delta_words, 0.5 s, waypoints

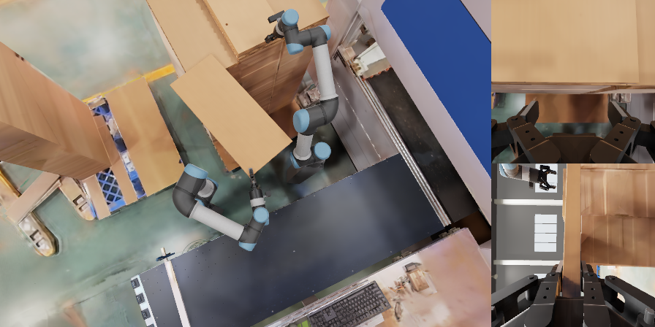R 30 1508 265, -20 1 98, 2 100 -1, 18. L 168 1388 1026, -16 94 30, 88 0 47, 85. Camera 1941, 0 98 20, 100 0 0

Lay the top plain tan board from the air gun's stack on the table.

R right 9 near 18 tipleft 1 close 17 L right 0 tipaway 0 open 1
